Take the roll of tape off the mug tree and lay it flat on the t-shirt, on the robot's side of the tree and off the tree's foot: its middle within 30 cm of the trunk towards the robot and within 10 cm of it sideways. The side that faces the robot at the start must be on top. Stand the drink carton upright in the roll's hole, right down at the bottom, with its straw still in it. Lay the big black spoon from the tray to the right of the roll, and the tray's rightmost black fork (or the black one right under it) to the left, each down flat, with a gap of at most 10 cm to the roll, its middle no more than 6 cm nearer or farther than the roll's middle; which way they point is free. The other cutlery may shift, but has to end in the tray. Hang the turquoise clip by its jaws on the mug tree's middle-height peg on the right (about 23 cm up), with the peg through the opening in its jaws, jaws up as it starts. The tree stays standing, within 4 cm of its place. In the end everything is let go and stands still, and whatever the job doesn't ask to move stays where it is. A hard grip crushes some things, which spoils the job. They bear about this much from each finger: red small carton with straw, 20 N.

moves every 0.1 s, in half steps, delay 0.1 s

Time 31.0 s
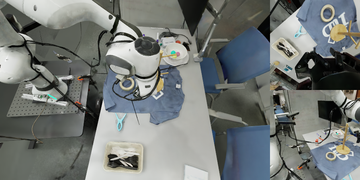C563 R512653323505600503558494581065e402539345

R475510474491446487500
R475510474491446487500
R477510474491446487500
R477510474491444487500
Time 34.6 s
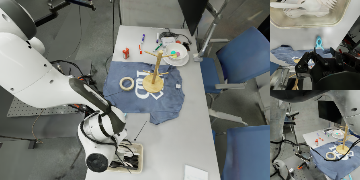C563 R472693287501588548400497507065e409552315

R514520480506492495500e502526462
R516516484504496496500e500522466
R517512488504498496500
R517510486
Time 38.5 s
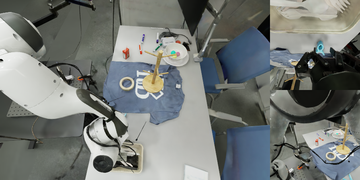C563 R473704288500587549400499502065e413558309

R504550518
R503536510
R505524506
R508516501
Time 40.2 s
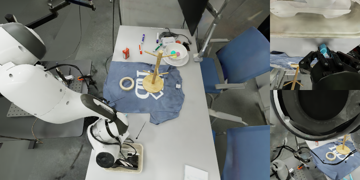C563 R474712290502586550400500503033e413562305

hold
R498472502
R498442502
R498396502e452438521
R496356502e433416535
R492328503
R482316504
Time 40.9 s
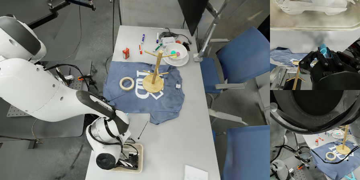C563 R477702290502586551400500504032e410558306

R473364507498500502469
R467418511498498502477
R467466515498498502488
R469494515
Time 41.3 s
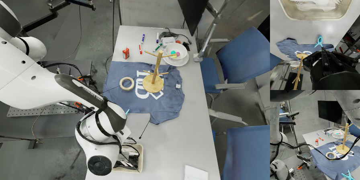C563 R477682289503586551400501504000e403549312

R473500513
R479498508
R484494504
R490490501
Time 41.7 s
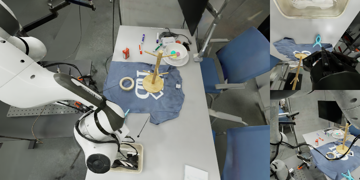C563 R475683290501586552400499504000e402548312

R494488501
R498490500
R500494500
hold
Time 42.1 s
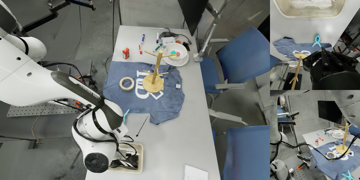C563 R474682290501586551400500504000e401547313

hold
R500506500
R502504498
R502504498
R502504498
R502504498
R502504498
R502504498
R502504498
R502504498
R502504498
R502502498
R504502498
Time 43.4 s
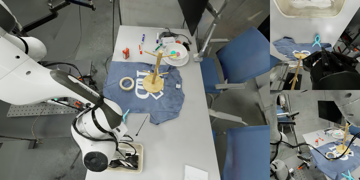C563 R473682291502586550400500504000e400546314

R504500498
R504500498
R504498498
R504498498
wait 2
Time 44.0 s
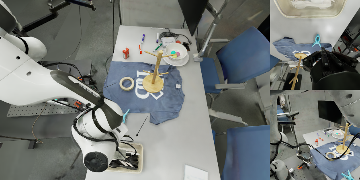C563 R474682290502586550400500504000e401547313

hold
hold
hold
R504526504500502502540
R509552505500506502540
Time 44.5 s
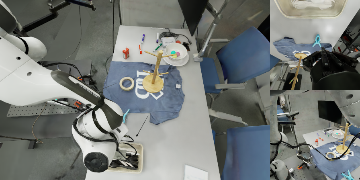C563 R474682290502586550400500503002e402548313

R515578508500508500540
R521598510500512500540
R523576512502510500531
R526566517502510498518
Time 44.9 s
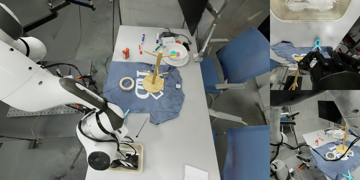C563 R474694290501587550400498505053e405552310

R528556521502510498506
R527550527502508496500
R525546530502508496500
R523540528502508496500
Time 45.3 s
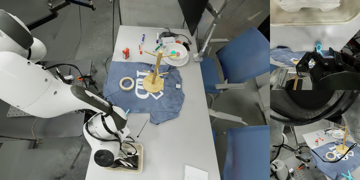C563 R475702292501587550400498506058e409556307

R521532526502508496500e508518485
R518526522504506496500e505516485
R516520520504506496500
R514514515502508496500
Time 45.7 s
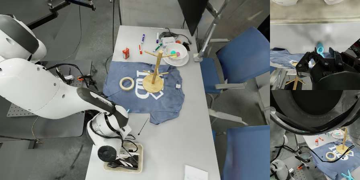C563 R476708295501587550400498506058e411560305

R511512511502508496500
R511510513502506496500
R512512517502506496500
R512510515502506496500
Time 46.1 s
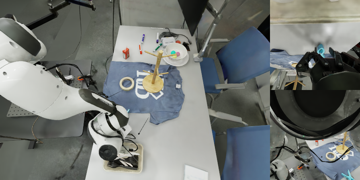C563 R476710296501587550400498506058e412561305

R511506513502506496500
R509502511502506498500
R509500509502508498500
R509498509502506496500
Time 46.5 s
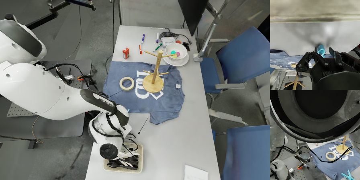C563 R477711297501587550400498506058e412562304

R509498509502506498500
R505498508502506498500
R498498504
R496500502
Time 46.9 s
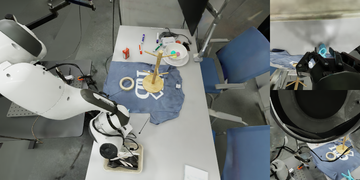C563 R478711298504587550400499509058e412562304

R494500503
R494500503
R496498502
hold
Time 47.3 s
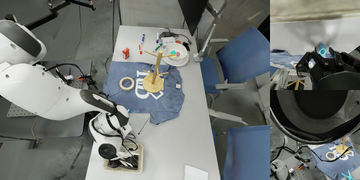C563 R478711298504586550401499510058e412562304

hold
hold
hold
hold
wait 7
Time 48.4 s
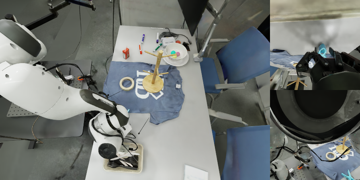C563 R478711298505586550400500510058e412561304

hold
hold
hold
hold
R500500500500500500479
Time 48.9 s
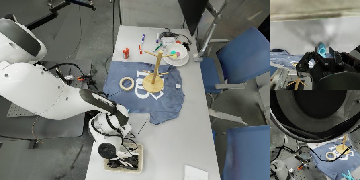C563 R478711298504586550400500510058e412561304

R500500500500500500479
R500500500500500500480
hold
hold
